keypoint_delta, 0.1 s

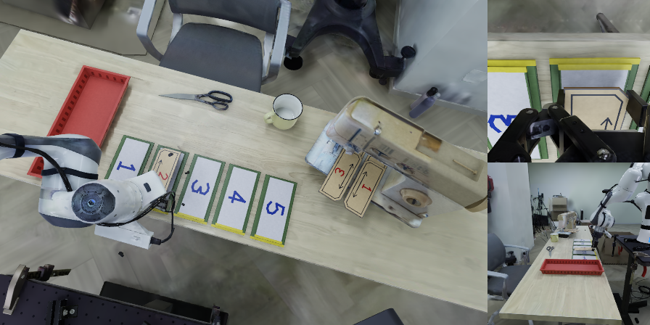R -211 870 191, 7 97 24, -97 0 26, 68. Camera 910, 6 94 33, 100 -6 0

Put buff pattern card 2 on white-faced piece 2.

R500512502461501509537501488
